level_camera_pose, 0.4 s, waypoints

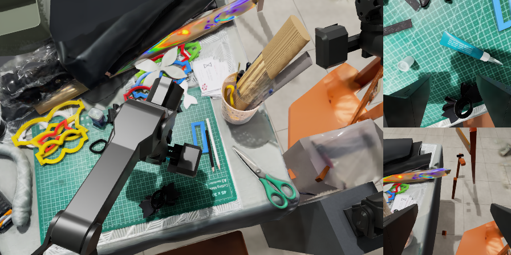R 273 502 362, -26 64 72, 94 -1 35, 86. L -75 705 157, 0 100 -1, 97 0 -26, 52. Camera 778, 0 95 31, 100 0 0
R568626341474564572594499535086 L481676289500600499597500474052

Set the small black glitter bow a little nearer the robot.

L482676317501600498600499494059
